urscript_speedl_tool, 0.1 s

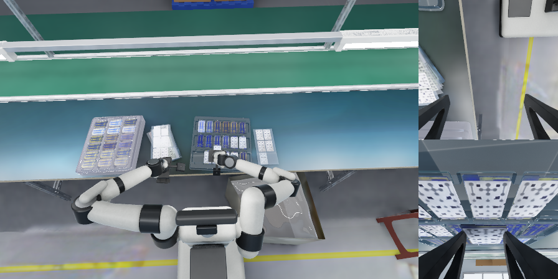R 36 1205 566, 2 84 55, -100 0 5, 43. L -238 1111 407, 2 100 -1, 2 -1 -100, 89. Camera 1264, -1 87 48, 100 1 0

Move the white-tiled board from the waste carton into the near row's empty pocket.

speedl(in_tool([0.011, 0.084, -0.018, -0.08, 0.02, 0.00]), a=5) # right
rq_move(144) # right
speedl(in_tool([0.000, 0.000, 0.000, 0.00, 0.00, 0.00]), a=5) # left
rq_move(3) # left
